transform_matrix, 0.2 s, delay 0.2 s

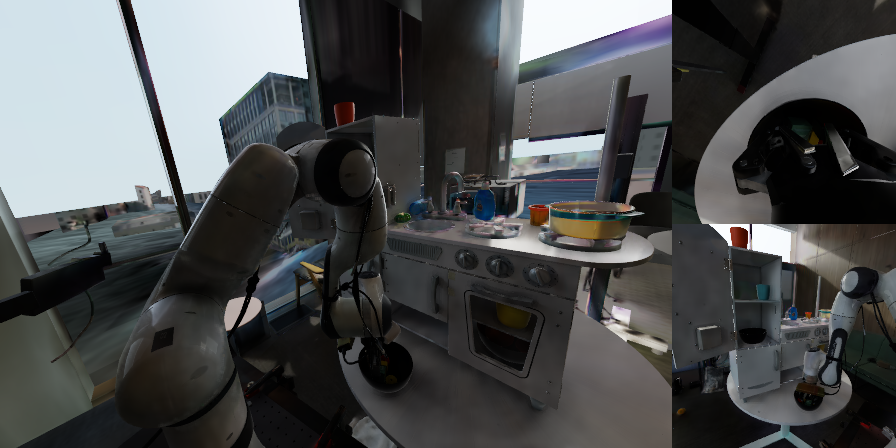R 434 -52 31, 0 -1 -100, 85 53 0, 48. Camera -75 -370 681, 75 61 -24, 60 -79 -11
matrix: -0.530 0.848 -0.001 0.434 0.848 0.529 -0.005 -0.052 -0.004 -0.004 -1.000 0.031; gripper: 0.048

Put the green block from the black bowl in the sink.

matrix: -0.535 0.845 0.000 0.436 0.845 0.535 0.003 -0.053 0.003 0.002 -1.000 0.024
